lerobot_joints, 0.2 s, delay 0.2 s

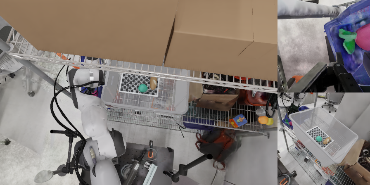R joints 22 60 1 -59 16 102 118, 614 344 136, -37 16 -92, 91 -14 -39, 35. Camera 324 -40 1328, 28 5 -96, 17 -99 0
{"j1.pos": 22.5, "j2.pos": 59.7, "j3.pos": 1.5, "j4.pos": -58.9, "j5.pos": 15.7, "j6.pos": 101.7, "j7.pos": 118.0, "grip.pos": 40}

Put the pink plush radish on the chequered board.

{"j1.pos": 22.0, "j2.pos": 63.6, "j3.pos": 2.8, "j4.pos": -54.3, "j5.pos": 18.2, "j6.pos": 100.5, "j7.pos": 120.6, "grip.pos": 41}
